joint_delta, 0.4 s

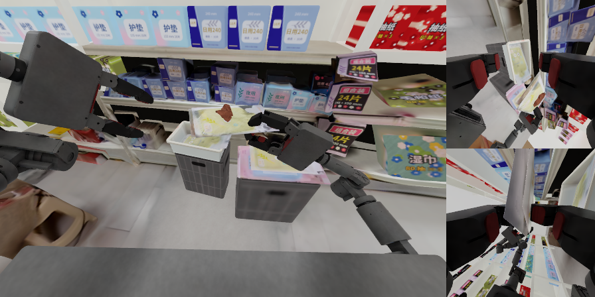R joints 124 -82 77 62 -60 58 -5, 645 -84 718, 40 88 26, 10 24 -96, 2. L joints -166 -79 109 -123 -55 135 -131, 616 313 752, 64 -27 -72, 64 -32 70, 106. Torso joints 113. Base. Camera 133 3 1046, 73 2 -68, 2 -100 0

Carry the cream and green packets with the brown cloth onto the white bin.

R500500500500500500500498 B499507522
